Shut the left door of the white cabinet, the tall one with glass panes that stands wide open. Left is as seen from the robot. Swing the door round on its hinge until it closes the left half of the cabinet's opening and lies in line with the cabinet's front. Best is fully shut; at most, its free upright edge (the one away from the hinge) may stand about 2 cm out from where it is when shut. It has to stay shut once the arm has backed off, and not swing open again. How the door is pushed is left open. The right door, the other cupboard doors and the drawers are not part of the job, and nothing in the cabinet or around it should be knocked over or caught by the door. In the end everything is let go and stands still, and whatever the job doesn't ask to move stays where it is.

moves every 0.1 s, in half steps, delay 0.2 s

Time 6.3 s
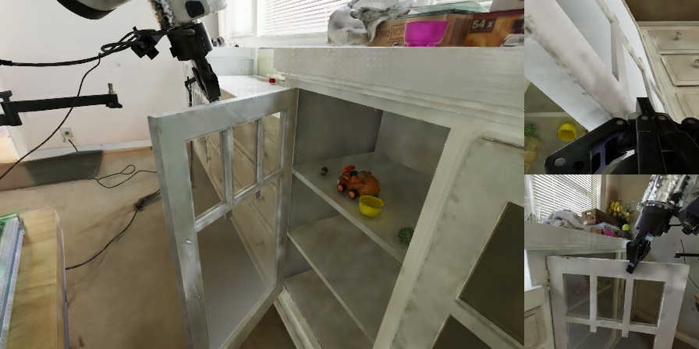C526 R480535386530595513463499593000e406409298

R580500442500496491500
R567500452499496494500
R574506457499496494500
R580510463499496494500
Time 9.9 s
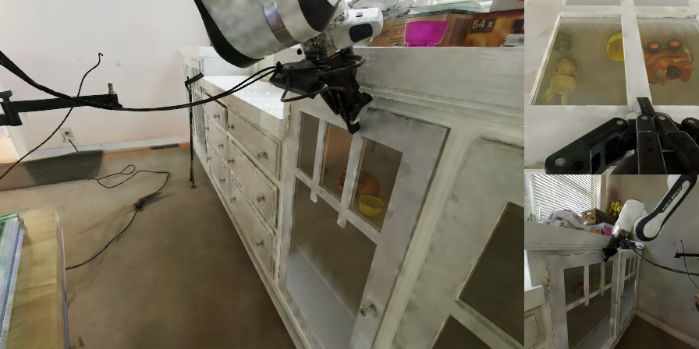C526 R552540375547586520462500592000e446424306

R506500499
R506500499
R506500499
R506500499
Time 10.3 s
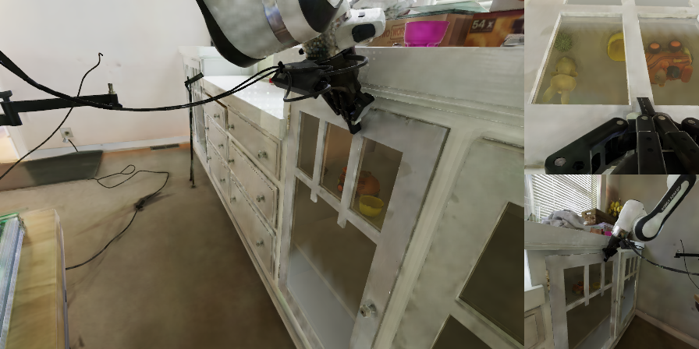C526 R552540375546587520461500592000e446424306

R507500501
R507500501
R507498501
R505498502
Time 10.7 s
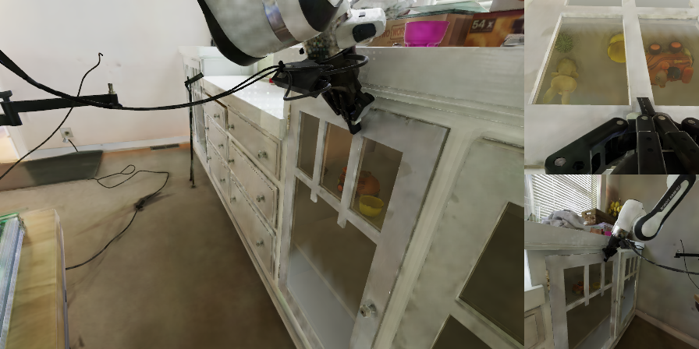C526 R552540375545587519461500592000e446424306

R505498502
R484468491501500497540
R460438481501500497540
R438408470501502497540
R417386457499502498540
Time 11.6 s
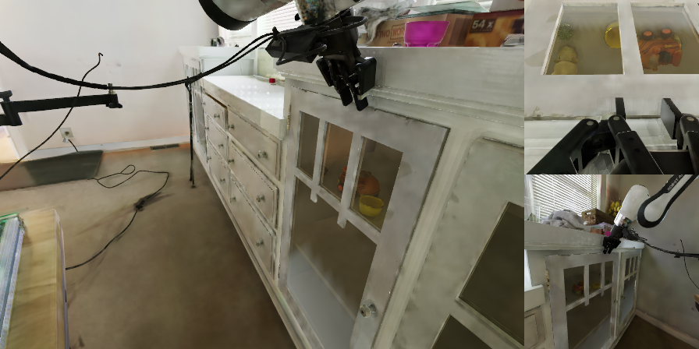C526 R548524374547586521462498592045e436417302

R438492461494500501529
R455508468496502502520
R464510472496502502510
R467508477
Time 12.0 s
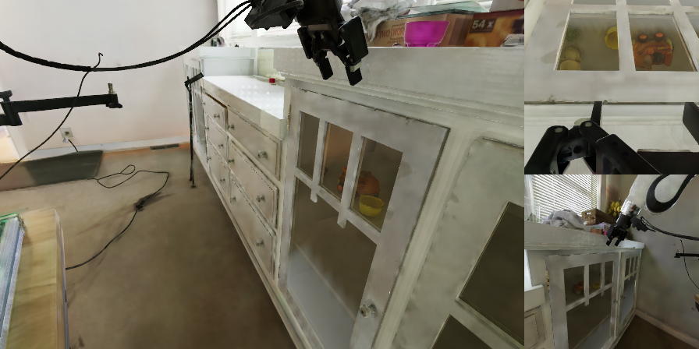C526 R540516371547586521461499592083e424412299

R470502482
R477500487
R484498493
R494500497
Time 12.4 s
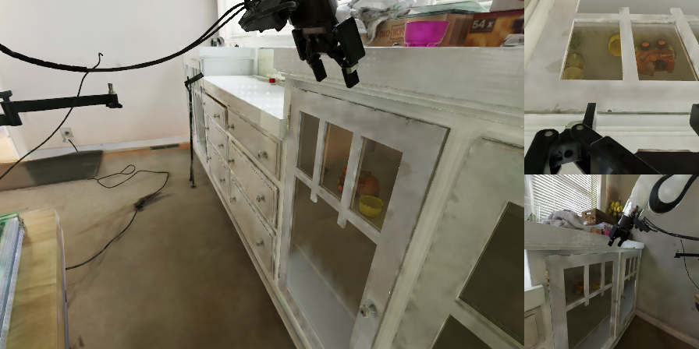C526 R537517368546587519462500592088e422412299

hold
R504502503
R505502504
R506502506
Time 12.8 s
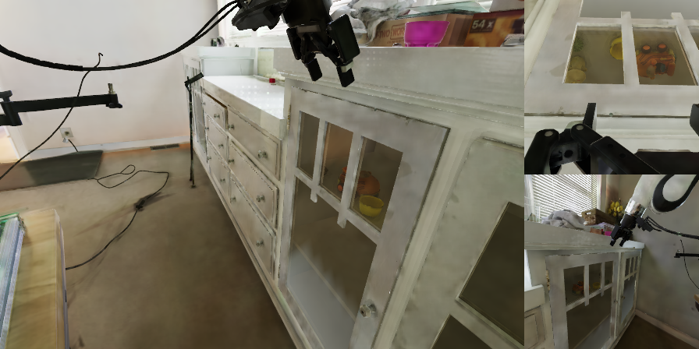C526 R535517367546587519462501592088e419411298

R506502506
R506502506
R506502506
R506502506
R506502506
R506502506
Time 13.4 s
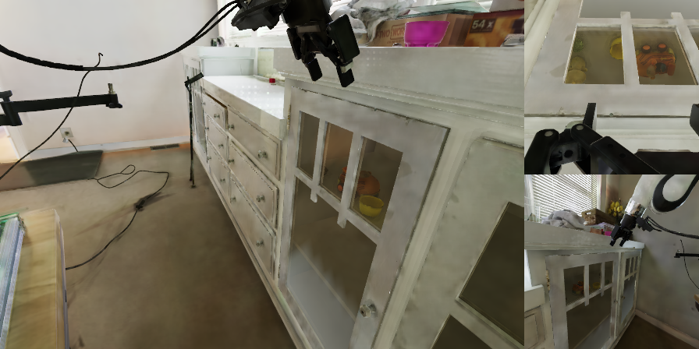C526 R535517367546587519462500593088e419411298

R506500506
R505498504
R504498503
hold
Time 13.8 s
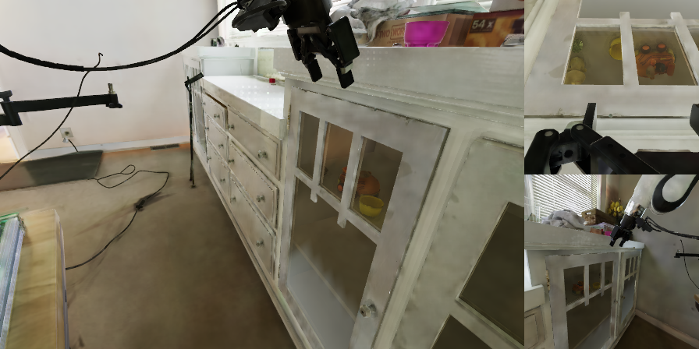C526 R535517368546587519462500593088e420411298

hold
hold
hold
hold
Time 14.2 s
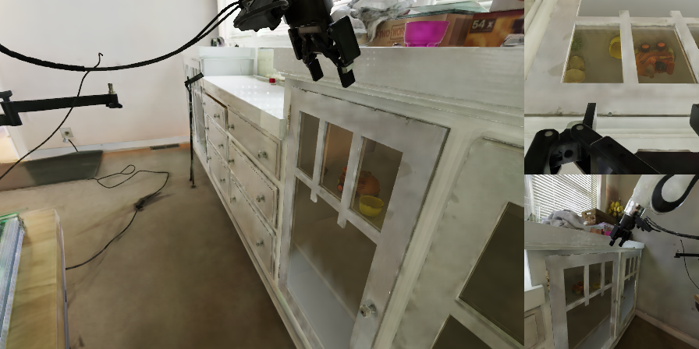C526 R536517368546587519462500593088e420411298

hold
hold
hold
hold
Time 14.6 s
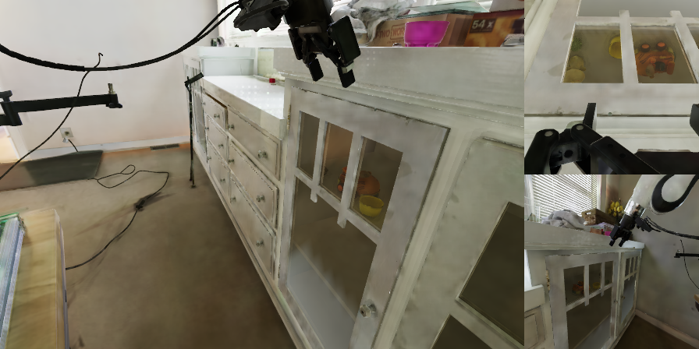C526 R536517368546587519462500593088e420411298

done
